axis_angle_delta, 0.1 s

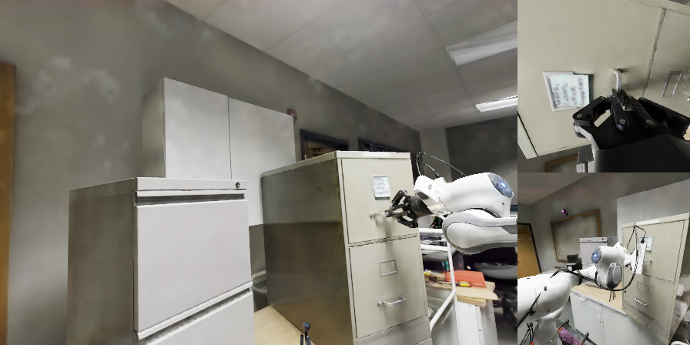R 431 -452 537, 91 -33 -24, -23 8 -97, 11. Camera 70 536 620, 73 -68 10, -68 -73 -5

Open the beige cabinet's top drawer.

position: -8.0 2.8 -0.2; rotation: 0.39 0.92 -0.02 1.8; gripper: 0.0
